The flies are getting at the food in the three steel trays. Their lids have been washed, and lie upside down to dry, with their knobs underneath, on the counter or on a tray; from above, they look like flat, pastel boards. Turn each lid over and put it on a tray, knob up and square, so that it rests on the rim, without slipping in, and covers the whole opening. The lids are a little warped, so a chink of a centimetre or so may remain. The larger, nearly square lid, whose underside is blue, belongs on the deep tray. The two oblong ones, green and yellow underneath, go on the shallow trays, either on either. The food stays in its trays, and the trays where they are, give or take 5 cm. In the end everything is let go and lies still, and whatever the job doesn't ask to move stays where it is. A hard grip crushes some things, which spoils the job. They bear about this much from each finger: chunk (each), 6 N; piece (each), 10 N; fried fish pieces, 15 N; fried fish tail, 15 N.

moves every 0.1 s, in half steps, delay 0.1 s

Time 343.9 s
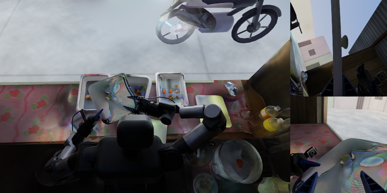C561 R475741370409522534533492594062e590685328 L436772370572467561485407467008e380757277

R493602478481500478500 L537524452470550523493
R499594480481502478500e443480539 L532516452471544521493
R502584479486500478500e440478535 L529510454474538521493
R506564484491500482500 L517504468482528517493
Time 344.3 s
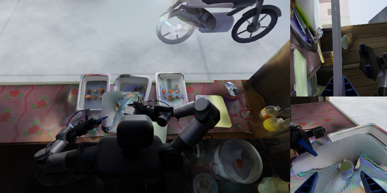C561 R475760365414540531533499594062e581683335 L443779358593495537496400494008e371743283

R508546491493502486500 L509500480488518511493e490474515
R505522496497500493500 L506492492493508503493e498492503
R499506497 L502484504
L501484510
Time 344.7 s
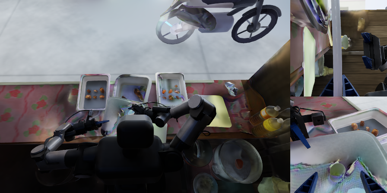C561 R476766364416546529533500594062e576682338 L444781354596503529503400501008e369738286

L501486510
L501486510
L502484508
L501488506
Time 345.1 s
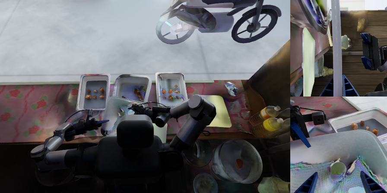C561 R476766364416546530533500594061e576682338 L444780355595502530502400500008e369738286

L501494503
L499496502
hold
hold
